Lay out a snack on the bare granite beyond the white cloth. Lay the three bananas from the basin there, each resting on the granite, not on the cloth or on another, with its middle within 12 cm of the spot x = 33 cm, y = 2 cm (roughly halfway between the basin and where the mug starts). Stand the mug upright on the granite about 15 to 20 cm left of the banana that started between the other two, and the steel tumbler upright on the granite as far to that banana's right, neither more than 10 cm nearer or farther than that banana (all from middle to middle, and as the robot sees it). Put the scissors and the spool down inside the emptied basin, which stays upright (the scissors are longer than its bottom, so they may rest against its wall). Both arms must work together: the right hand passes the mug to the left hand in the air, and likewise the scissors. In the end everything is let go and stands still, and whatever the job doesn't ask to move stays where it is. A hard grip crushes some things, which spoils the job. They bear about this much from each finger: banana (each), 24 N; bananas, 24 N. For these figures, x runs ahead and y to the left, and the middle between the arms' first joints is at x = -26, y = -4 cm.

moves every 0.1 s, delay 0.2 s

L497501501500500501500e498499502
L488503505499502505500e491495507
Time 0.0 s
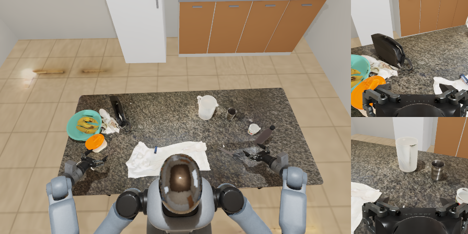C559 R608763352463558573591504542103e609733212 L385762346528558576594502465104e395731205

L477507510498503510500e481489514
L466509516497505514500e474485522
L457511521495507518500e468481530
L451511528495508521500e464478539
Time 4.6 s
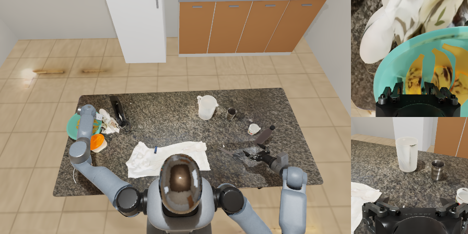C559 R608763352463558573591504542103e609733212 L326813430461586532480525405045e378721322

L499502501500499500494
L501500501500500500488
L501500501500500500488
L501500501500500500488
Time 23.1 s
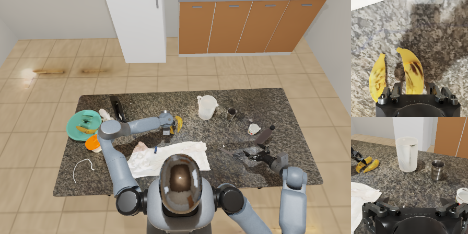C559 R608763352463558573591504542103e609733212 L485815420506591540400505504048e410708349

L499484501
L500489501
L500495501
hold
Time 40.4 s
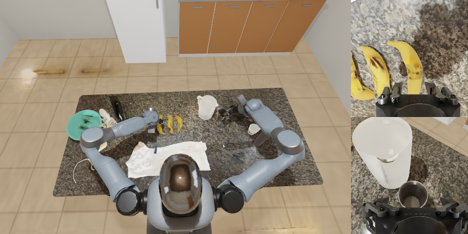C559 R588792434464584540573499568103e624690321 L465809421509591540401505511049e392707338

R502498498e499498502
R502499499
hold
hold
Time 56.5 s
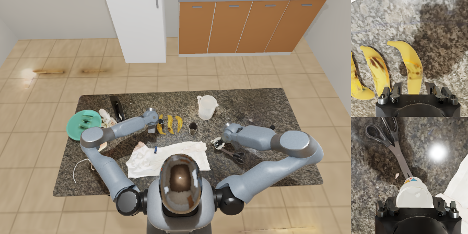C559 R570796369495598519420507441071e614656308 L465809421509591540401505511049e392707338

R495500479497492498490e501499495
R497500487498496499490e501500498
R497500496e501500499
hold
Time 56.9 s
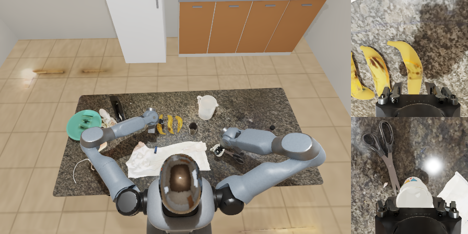C559 R569796358497599512429507430071e614655305 L465809421509591540401505511049e392707338

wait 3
R496500503501498501490e500500502
R487498513503495503490e498500505
R475494525505490505490e495500511
R463490535508485507490e492500515
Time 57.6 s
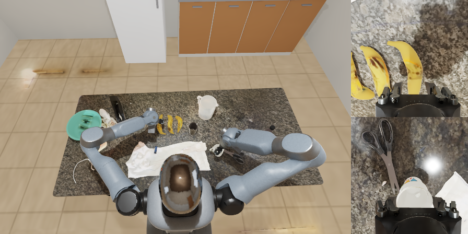C559 R567796359495599513431506428071e614655306 L465809421509591540401505511049e392707338

R450486539509480510490e490500519
R438483536508474512490e488502523
R429481529508468512490e486504527
R423479517507463511490e484506530
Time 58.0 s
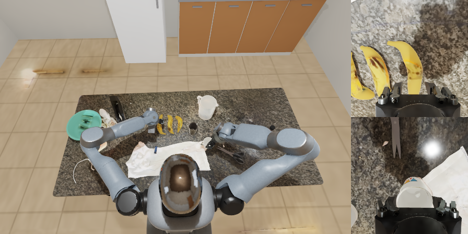C559 R548791372477595520452507413071e610656312 L465809421509591540401505511049e392707338

R423480501505459510490e483508531
R429482487503455509490e482511532
R442486476502453506490e481513533
R457490472502452502490e481516532
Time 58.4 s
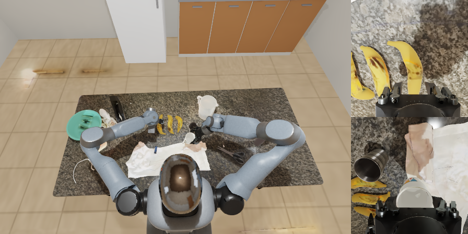C559 R513782372452588501517511402071e602659325 L465809421509591540401505511049e392707338

R474495472502452499490e481518531
R488499478503454496490e481519529
R501502488504458494490e482520527
R507503499505462493490e484520524
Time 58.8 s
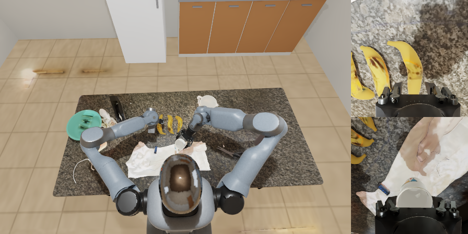C559 R503779359464589472578512439071e594665337 L465809421509591540401505511049e392707338

R511503509506467492490e485520521
R510502514506473493490e487517517
R509502517506479494490e490514513
R507501515504485495490e492511510
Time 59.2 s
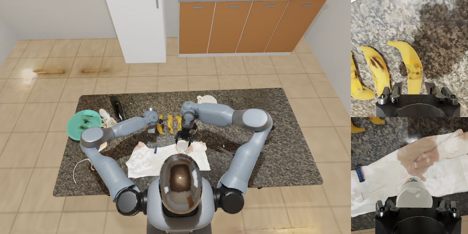C559 R507781360489594468598505482071e588672345 L465809421509591540401505511049e392707338

R502500509502492498490e495507506
R499500504e499503502
hold
hold
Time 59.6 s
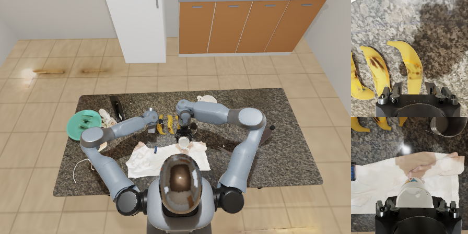C559 R510781366500596472600500501071e585676349 L465809421509591540401505511049e392707338

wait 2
L500499498499500499500e500499500
L502498494497497497500e498498499
L503496488494494495500e497496497
L505494483492492493500e495495496
L508490480490491490500e493493494
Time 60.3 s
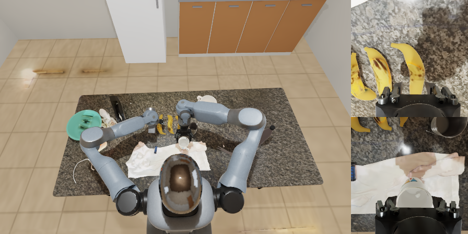C559 R510781366500596472600500501071e585676349 L466809418511592537401509508049e392706337

L511487475488490489500e492492493
L512484474487488488500e492492492
L517481472486488487500e492492492
L517478472486489487500e492492492
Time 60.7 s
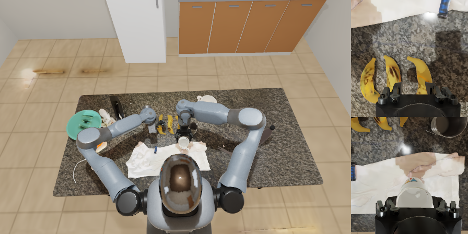C559 R510781366500596472600500501071e585676349 L471805408522595523403524491049e390704335

L518475473487490488500e492492492
L517474476487491489500e493493492
L517475478488492490500e494494493
L514478483491494491500e494495494
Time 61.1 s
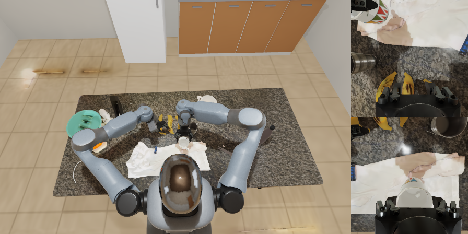C559 R510781366500596472600500501071e585676349 L480796396538592508413539469049e387701332

L510483488493496493500e495496495
L505489493496497496500e497498497
L500496498e498499498
hold
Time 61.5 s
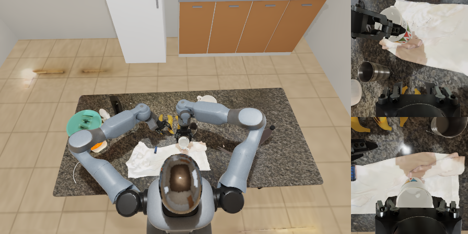C559 R510781366500596472600500501071e585676349 L486788389549587500421544457049e385699330

hold
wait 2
L500500497498499499500e499501499
L503501491493496497500e497504498
L506503483488491493500e494508496
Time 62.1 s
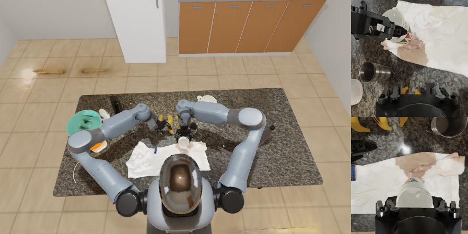C559 R510781366500596472600500501071e585676349 L487787388550587500423545455049e384699329

L508503477483487490500e491512492
L509502473478485489500e489514490
L510499472475484488500e489515490
L509496475474482487500e488516487
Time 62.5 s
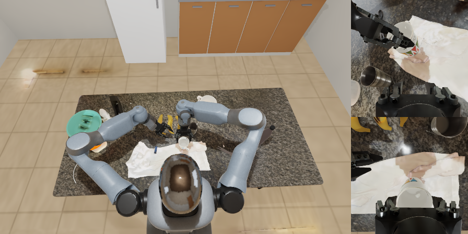C559 R510781366500596472600500501071e585676349 L490787381561579491436543436049e382702326

L507494479474482487500e487515486
L506492483474483488500e489514487
L504492489476484490500e490513488
L502493492480487491500e492510489
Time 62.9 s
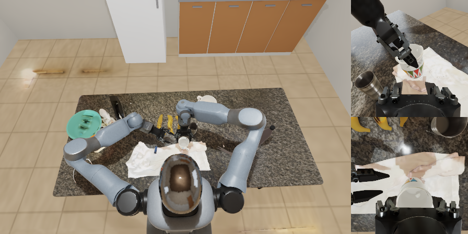C559 R510781366500596472600500501071e585676349 L495783371580558484464523409049e377708321

L501494495485491493500e494508491
L500498497491495497500e496505495
L500499499497498499500e498502498
hold
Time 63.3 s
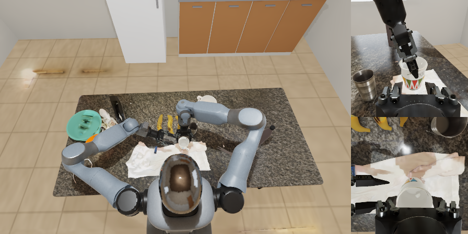C559 R510781366500596472600500501071e585676349 L496780368589543485483501401049e374712317

hold
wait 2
L505502499500500500539
L510505498500500500539
L514507496500500500527
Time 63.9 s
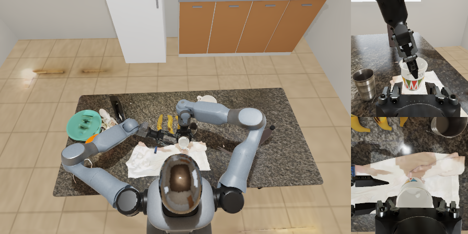C559 R510781366500596472600500501071e585676349 L496780369589543486484501401060e374712317

L514507495500500500509
L513507494
L513508495
L513508495
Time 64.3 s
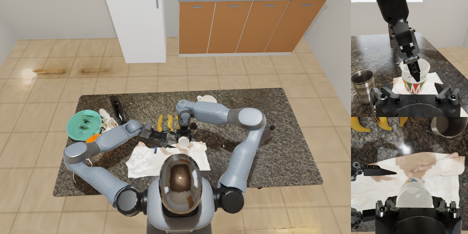C559 R510781366500596472600500501071e585676349 L502782368590542487485501401087e376713320

L513508495
L512508495e509497511
L510507495e508496510
L508504497
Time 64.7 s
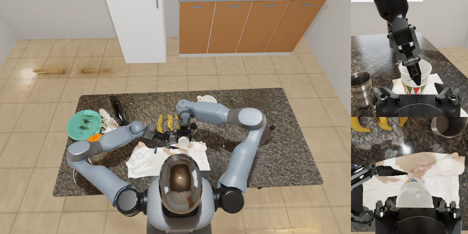C559 R510781366500596472600500501071e585676349 L507785367590542486485500401087e378714322

L505502499
L504502498
L504503498
L505504497
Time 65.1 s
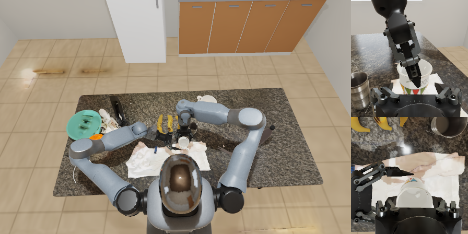C559 R510781366500596472600500501071e585676349 L509785366590542486484501401087e379713325

L505504497
L505504497e506496507
L505503498e506496506
L503501499500501500460
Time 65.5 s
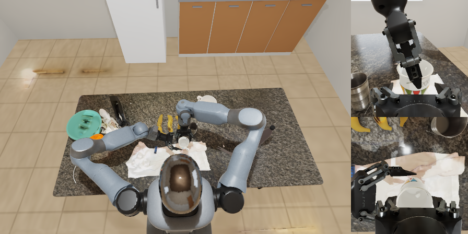C559 R510781366500596472600500501071e585676349 L511786366590542486485501401087e380714326

L501500500500501500460
L500500500500500500460
L501500499500500500460
L501500499500501500460
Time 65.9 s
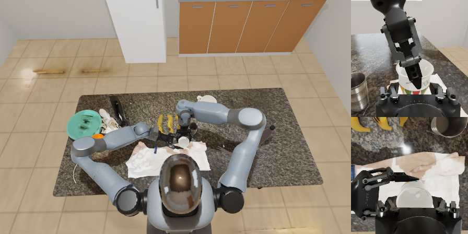C559 R510781366500596472600500501071e585676349 L512787366590542486484500401063e381713327

L500500499500501500460
hold
hold
R500500500500499500517
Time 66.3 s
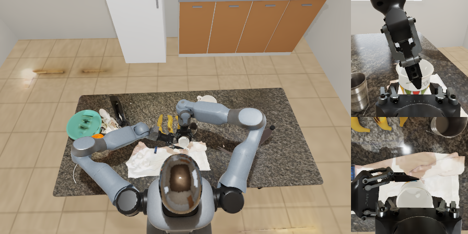C559 R510781366500596472600500501071e585676349 L512787366590542486484500401063e381713327

R500500500500499500517
R500500500500500500514
R501501500500500499505e492487497 L501499502
R501495501e491482495
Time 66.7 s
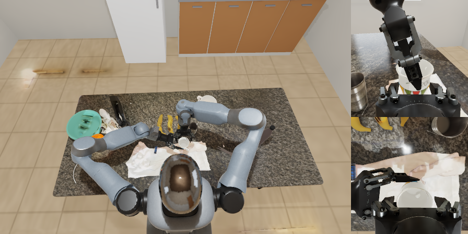C559 R510781366500596472600501502084e584675349 L512787365589542485483500401063e381713327

R501488502
R501486503
R500486502
R500485503
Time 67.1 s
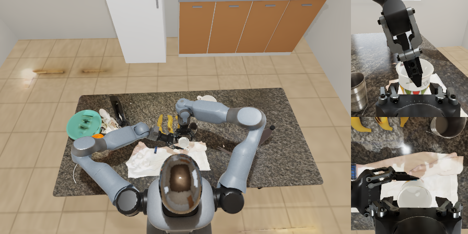C559 R510777366501596472600500502087e582671347 L512787365589542485483500401063e382713327

R500485503e496485493
R500492502e496487494
R500498502
hold
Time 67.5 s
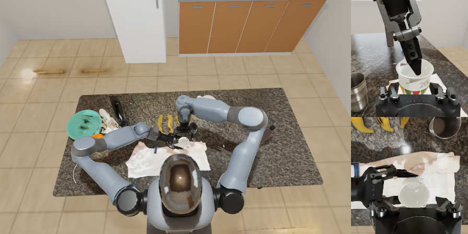C559 R510772367501596472600500502087e582668346 L512787366589542485483500401063e382713327

hold
hold
L498500504500497500490e498500497
L494501517500491499490e493500493
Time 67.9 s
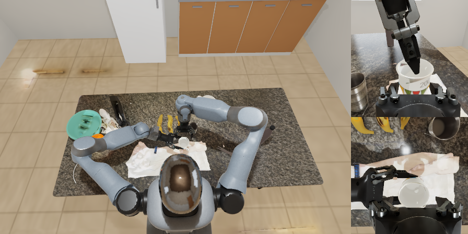C559 R510772367501596472600500502087e582667345 L512787366589542485483500401063e381713327

L485503533500483498490e488500486
L474506547500476498490e484500480
L461508556499471498490e481501475
L447511560499467498490e480501471
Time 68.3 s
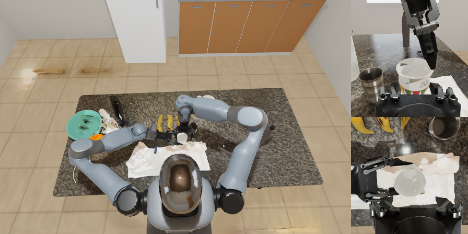C559 R510772367501596472600500502087e581667345 L508787377591540503502501400063e378713323

L433515560499464499490e479500468
L422517553499463501490e481500467
L416518542498465501490e483499467
L417518530498469501490e486500470
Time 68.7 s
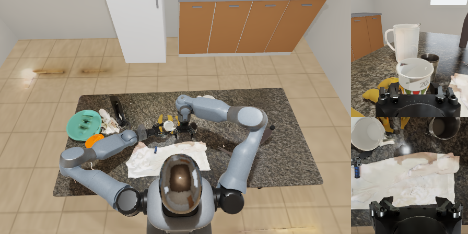C559 R510772367501596472600500502087e581667345 L482792403579539548552500414063e371713311

L424517519498474502490e489500474
L441513510498480502490e492499480
L465508503499488501490e495500488
L489503499500496500490e498500495
